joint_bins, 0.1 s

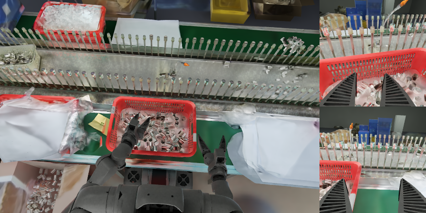R joints -144 3 9 -165 4 -25 7, 347 -256 286, 92 2 -40, 3 -100 3, 119. L joints 101 30 8 -152 -38 51 27, 456 120 224, 84 -21 -51, -25 -97 0, 59. Camera -7 11 1338, 44 1 -90, 7 -100 2

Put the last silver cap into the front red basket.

128 128 128 128 128 128 128 252 130 129 127 125 129 126 128 156
